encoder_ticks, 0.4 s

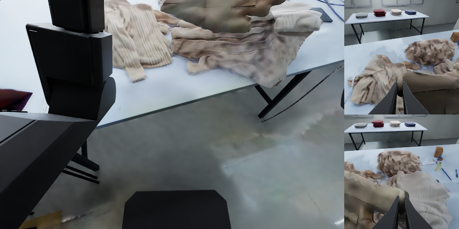R joints -59 30 12 -93 -36 -8 74, 717 -301 471, 94 12 -32, 12 -99 1, 9. L joints 59 0 -12 95 0 12 -82, 723 147 473, 95 0 -31, 0 -100 0, 9. Torso joints 60. Base. Camera 220 27 507, 51 -1 -86, -2 -100 0
1375,2390,2188,987,1642,1960,2885,9,2722,2046,1915,3124,2043,2180,1118,9,60,0,0,2048

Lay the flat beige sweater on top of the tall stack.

1375,2390,2188,987,1642,1960,2885,0,2722,2046,1915,3124,2043,2180,1118,0,60,14,-14,2044
